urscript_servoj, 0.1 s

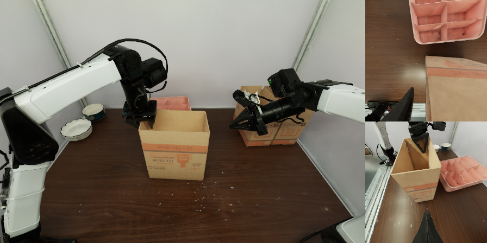R joints 18 87 73 -44 -50 -48, 298 -169 230, 10 84 -54, 99 -13 -2, 0. L joints -44 121 132 -93 -7 -45, 318 127 206, 17 -1 -98, 4 -100 2, 44. Camera -113 -14 582, 77 2 -64, 2 -100 0
servoj([0.3135, 1.5098, 1.2755, -0.7692, -0.8783, -0.8445]) # right
rq_move(255) # right
servoj([-0.7594, 2.1128, 2.2968, -1.6205, -0.1238, -0.7892]) # left
rq_move(136) # left

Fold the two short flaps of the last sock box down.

servoj([-0.7598, 2.1211, 2.3105, -1.6256, -0.1242, -0.7895]) # left
rq_move(133) # left
